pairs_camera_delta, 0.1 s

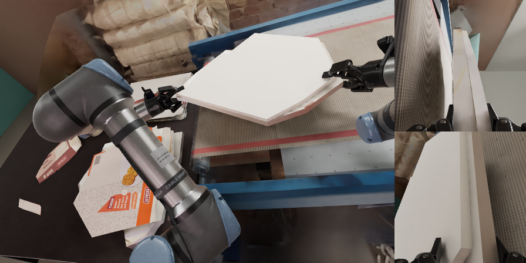R 433 -167 756, -40 -8 91, 81 42 40, 63. L -58 -170 1003, 89 -44 -8, -36 -59 -72, 39. Camera 899, -35 -59 -73

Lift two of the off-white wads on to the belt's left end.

R: position x=+19 y=+3 z=+3 rotation rx=-0.1 ry=+0.9 rz=+0.7 grip=-37 | L: position x=+23 y=-9 z=+8 rotation rx=+0.4 ry=+0.7 rz=+0.8 grip=-39
